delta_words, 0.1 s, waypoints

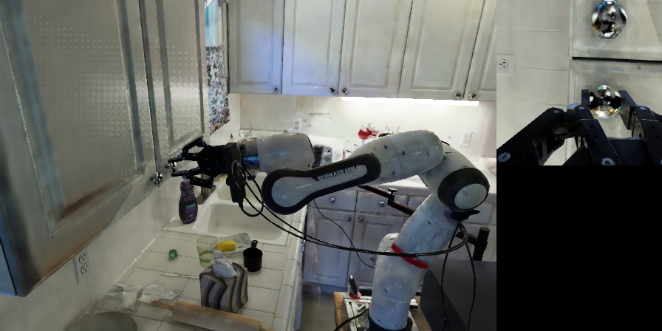R -186 290 803, -98 17 6, -17 -99 0, 34. Camera 811, 0 34 94, 100 0 0

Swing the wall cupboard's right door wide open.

R right 33 down 1 near 3 tipaway 0 close 33
